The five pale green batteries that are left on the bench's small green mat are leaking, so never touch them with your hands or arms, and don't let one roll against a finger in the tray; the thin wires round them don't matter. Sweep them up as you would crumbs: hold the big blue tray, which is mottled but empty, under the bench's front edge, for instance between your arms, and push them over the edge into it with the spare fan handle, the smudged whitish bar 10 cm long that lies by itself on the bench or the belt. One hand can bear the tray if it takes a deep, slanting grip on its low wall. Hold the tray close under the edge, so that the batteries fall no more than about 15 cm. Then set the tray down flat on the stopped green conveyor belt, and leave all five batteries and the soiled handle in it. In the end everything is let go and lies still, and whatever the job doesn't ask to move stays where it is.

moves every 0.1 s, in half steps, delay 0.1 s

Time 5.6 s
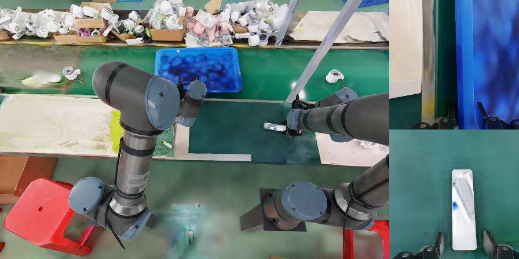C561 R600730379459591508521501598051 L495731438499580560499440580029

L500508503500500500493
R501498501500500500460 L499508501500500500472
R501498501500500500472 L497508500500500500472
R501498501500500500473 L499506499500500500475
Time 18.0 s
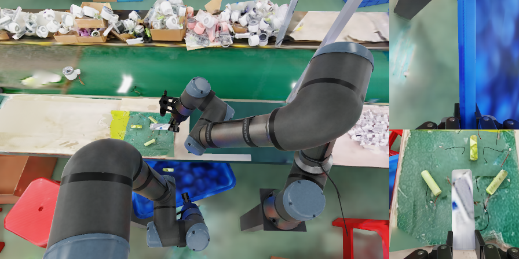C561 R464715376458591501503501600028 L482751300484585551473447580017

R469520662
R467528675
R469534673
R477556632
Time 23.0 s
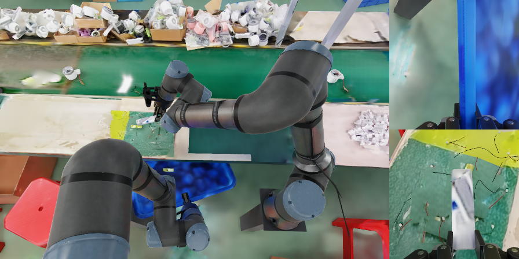C561 R445717390459591489474500597028 L482751300484585551473447580018

R440576556
R471570513
R492558477
R507538438
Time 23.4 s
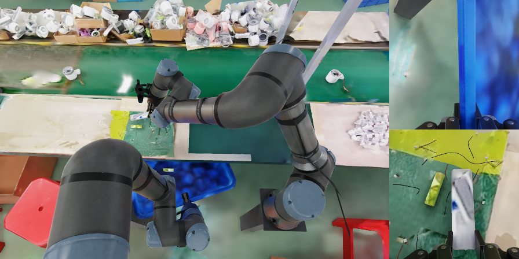C561 R436725398459591490477500597028 L482751300484585551473447580018

R518524406
R526512385
R529500373
R532498368
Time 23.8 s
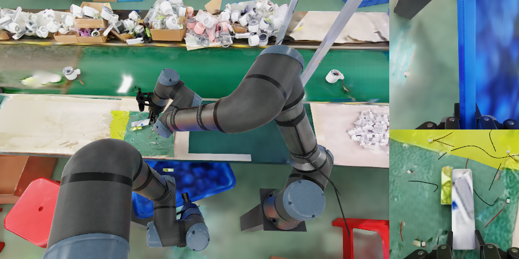C561 R438729388459591490477500597028 L482751300484585551473447580018

R532498365
R533498364
R532498362
R530498369
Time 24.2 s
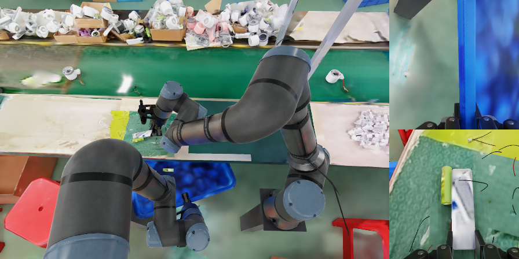C561 R441729373459591490477500597028 L482751300484585551473447580018

R529498376
R526498388
R525498396
R521490409
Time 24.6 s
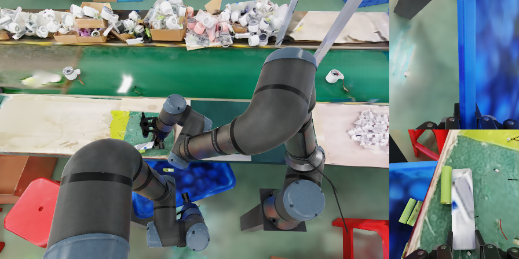C561 R445729358459591490477500597028 L482751300484585551473447580018

R519482418
R514450445
R511424468
R511420512500494500490
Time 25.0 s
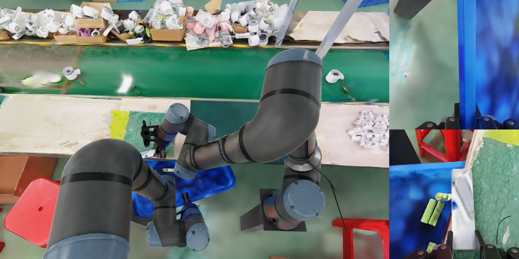C561 R447727348459591490477500597028 L482751300484585551473447580018

R513424551500488500490
R514442608500478500490
R520458655499472501490
R522472689499468501490
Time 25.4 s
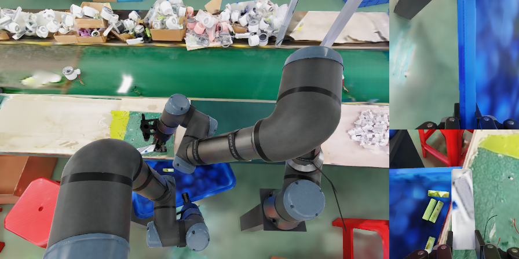C561 R448718353460591489473500596028 L482751300484585551473447580018

R526482710499464501490
R524488697499466501490
R525490680500470500490
R518494629500478500490
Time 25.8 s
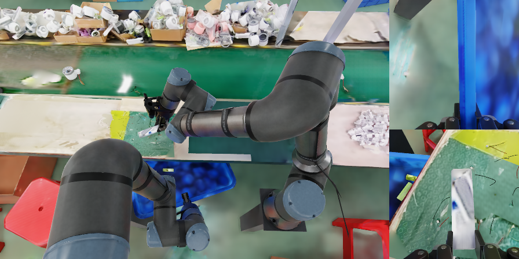C561 R451716376462591483460500591028 L482751300484585551473447580018

R513496584500486500490
R507498545500492500490
R504498521
R501498510
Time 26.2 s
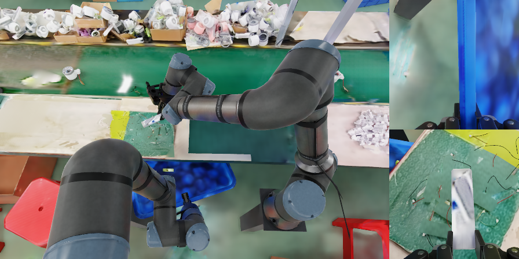C561 R453715389463591480453500588028 L482751300484585551473447580018

hold
hold
hold
R499500496
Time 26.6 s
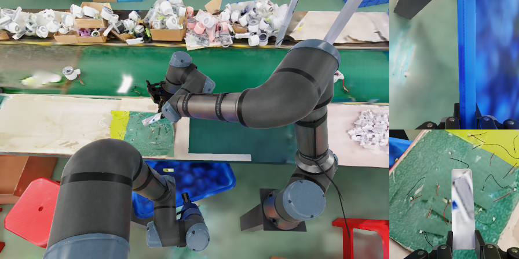C561 R453715390463591480452500588028 L482751300484585551473447580018

R499500496
R499500496
R500500497
hold
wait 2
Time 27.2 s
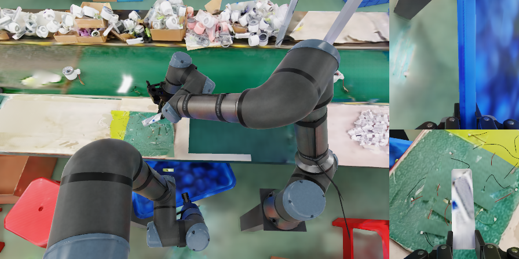C561 R453715390463591480453501588028 L482751300484585551473447580018

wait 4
R520490509500504500490 L505502470500506500490
R539480518500510500490 L510504438500512500490
R560470528500514500490 L515504403501520501490
R574464535500518500490 L520506376503526500490
R581460539500520500490 L522508358504532502490
R584458539500520500490 L522508349504534502490
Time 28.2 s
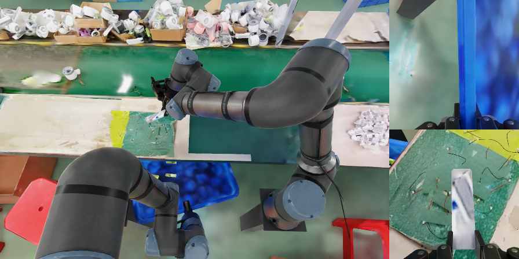C561 R459711392462591482457500590028 L484751290487584552479446582018

R587458539500520500490 L523508344504534502490
R587458539500520500490 L524508342504536502490
R588458541500520500490 L522498349503534500490
R588458541500520500490 L522488358503532500490
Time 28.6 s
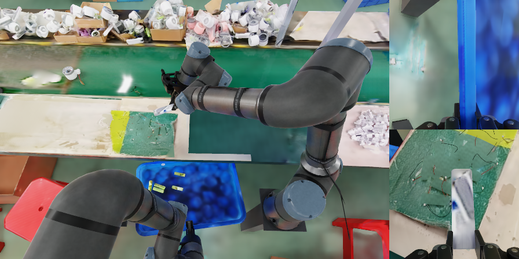C561 R469706397461591485464500593028 L487752272495583555491445583018

R588458541500522500490 L514454390503524500490
R588458541499522499490 L509422420503518500490
R587458539499522499490 L506388451503510500490
R587456539497522500490 L504366472
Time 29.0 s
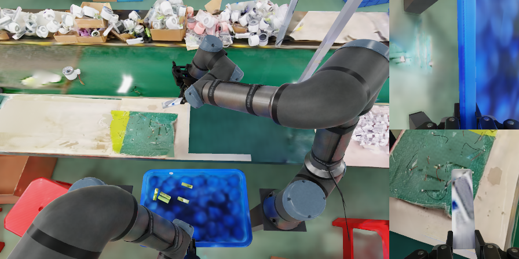C561 R479701402459591489472500596028 L489748257501583556501444583018

R587456539499520501490 L502354490
R588456541500520500490 L501350501
R588456541500520500490 L502374534
R588458541500520500490 L501398562
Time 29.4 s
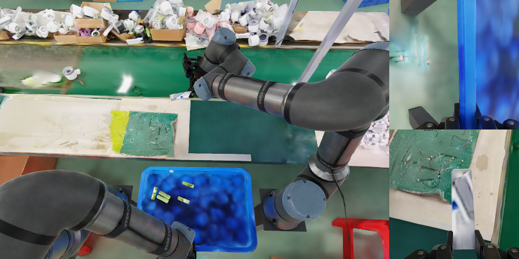C561 R489695407459591492481500598028 L490731255502582557502443582018

R588458541500522500490 L501432615
R588458541500522500490 L500460657
R587456539500522500490 L502480694
R587456539500520500490 L501490716
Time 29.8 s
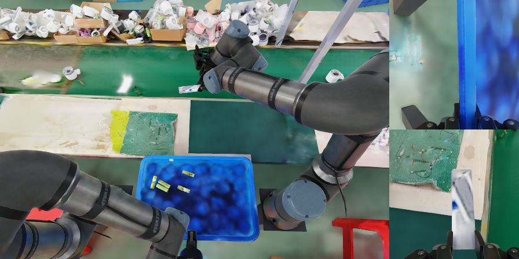C561 R500690412458591495489500599028 L490721267502583556502443582018

R587456542500522500490 L500496729
R587456542500522500490 L498498736
R585458546500524500490 L498498739
R585460549500526500490 L498498742
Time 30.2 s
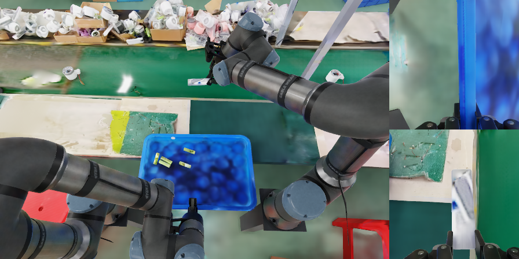C561 R510685417458591499498500600028 L491721294502583556502444583018

R582462555500530500490 L498498742
R580466562500534500490 L498500742
R576472569500540500490 L496502740
R572476575499546501490 L496502740
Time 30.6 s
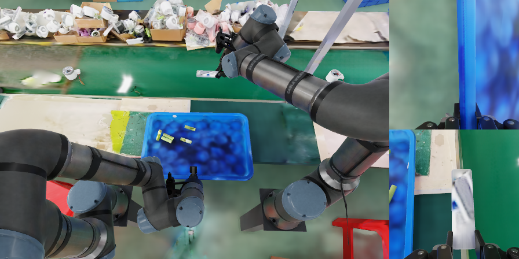C561 R520680423458591504510500600028 L492721323502583556502444583018

R563486584499552501490 L495504742500502500490
R553496591499556501490 L496504743
R541506596500560500490 L498504745501504499490
R531514600500564500490 L498504745
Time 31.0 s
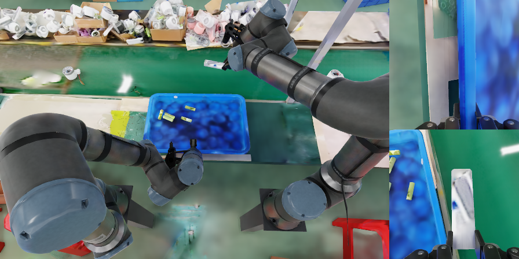C561 R527678433459591512530500596028 L491721351502583556502444583018

R519524601500566500490 L498504745
R510530601500568500490 L498504745
R499536600500568500490 L498504745503502500490
R490542597500566500490 L499504746
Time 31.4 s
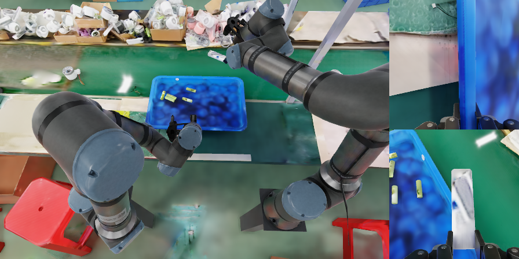C561 R530680444464591523554500584028 L491722381503583556503444583018

R482546594500564500490 L499506743
R476548591500564500490 L499506743503504500490
R471550588500562500490 L499510735
R468550585500560500490 L500512726
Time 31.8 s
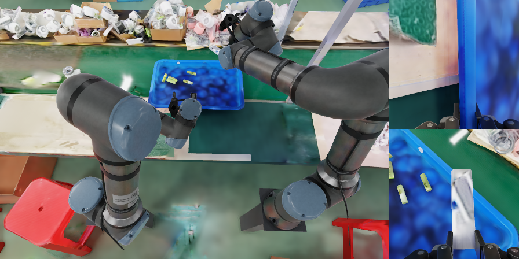C561 R529685456472591532575500566028 L492722410503582557504443582018

R476540564500546500490 L499528685506502500490
R483528543500530500490 L499542644507502499490
R489518524499518501490 L499550595507502499490
R493510513499508501490 L500554558507502499490
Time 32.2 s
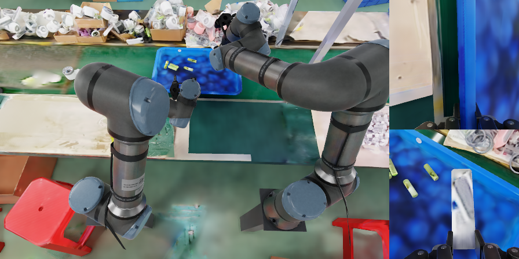C561 R526690464479591537587500550028 L491725433503581558505442581018

R496508507 L501542533
R497506503 L501528516
R499504501 L503516509
L501506504
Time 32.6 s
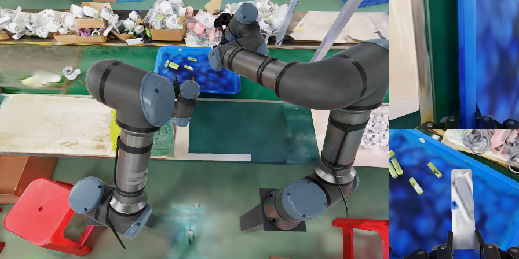C561 R525691465480591537588500548028 L491731438504580560505440580018

L501502504
hold
hold
hold
